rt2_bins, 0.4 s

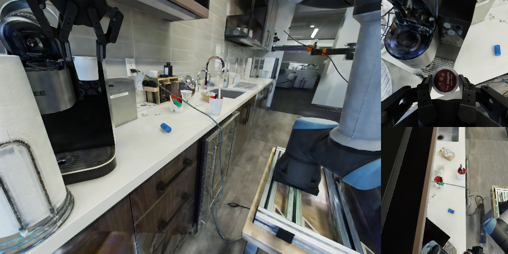R 476 460 337, 48 -16 -86, -31 -95 0, 45. Camera 108 650 334, 46 -79 -40, -85 -52 5

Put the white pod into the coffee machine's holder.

0 147 152 156 128 128 126 237
